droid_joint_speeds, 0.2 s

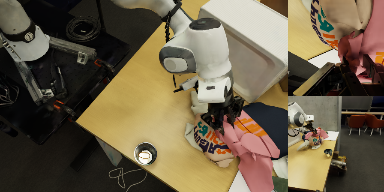R joints 31 62 -31 -70 18 157 37, 868 119 144, 54 -13 -83, 45 88 15, 32. Camera 796 -225 751, -30 41 -86, 81 59 0

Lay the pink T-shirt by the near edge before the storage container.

[0.03, -0.15, -0.04, -0.03, -0.02, -0.12, -0.02, 1.00]
